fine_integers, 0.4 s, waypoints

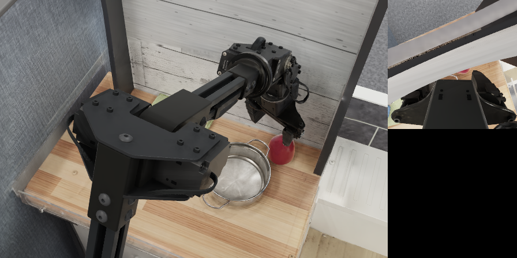R 406 -59 73, 18 -8 -98, -38 -92 1, 49. Camera -20 -119 625, 55 24 -80, 40 -92 0
40594,-5925,7263,30232,-5977,3062,4937

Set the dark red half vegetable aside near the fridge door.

40638,-7174,6802,30293,-5378,3277,5060
